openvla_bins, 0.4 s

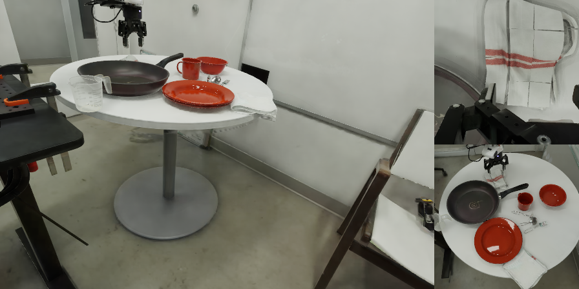R -366 -428 1039, -13 87 48, 41 -40 82, 88. Camera 307, 13 -85 -51

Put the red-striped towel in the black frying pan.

125 157 143 128 127 127 255
